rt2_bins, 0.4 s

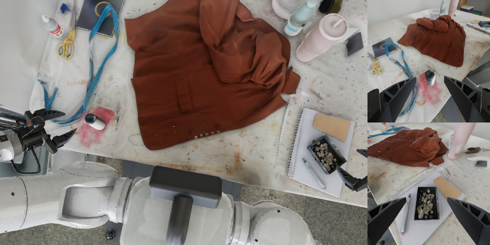R 221 -533 150, 49 50 -71, 72 -70 0, 89. L 160 401 211, 53 -45 -72, -65 -76 0, 71. Camera 98 10 1072, 15 3 -99, 19 -98 0

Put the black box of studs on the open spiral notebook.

1 128 128 128 128 128 128 0 128 128 128 128 128 128 50
